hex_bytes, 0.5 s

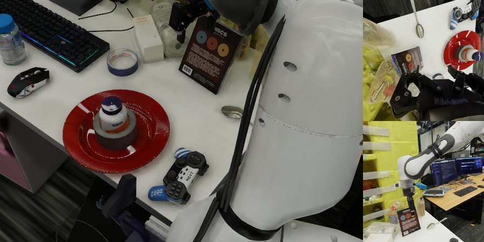R 42 692 830, -8 99 -9, -80 -12 -59, 88. Camera 875, 1 77 63, 100 -1 0

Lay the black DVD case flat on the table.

7ED5A775C7A081B6E3015
